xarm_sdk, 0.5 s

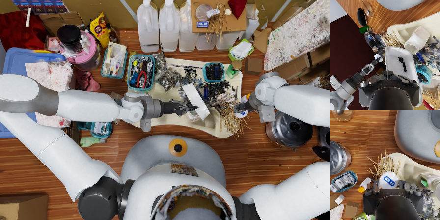R 382 -263 168, 0 0 -100, -25 97 0, 56. L 356 -48 242, 27 -85 -46, 55 52 -65, 4. Camera 112 54 1128, 23 3 -97, 13 -99 0
right.set_servo_cartesian([382.0, -262.7, 168.0, 180.0, 0.2, -165.8])
right.set_gripper_position(471)
left.set_servo_cartesian([355.9, -47.9, 241.6, -125.1, 37.6, 174.3])
left.set_gripper_position(36)

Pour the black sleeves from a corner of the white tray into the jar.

right.set_servo_cartesian([382.1, -262.7, 168.0, 180.1, 0.2, -165.7])
right.set_gripper_position(128)
left.set_servo_cartesian([346.7, -31.0, 234.8, -117.2, 42.6, 176.3])
left.set_gripper_position(0)
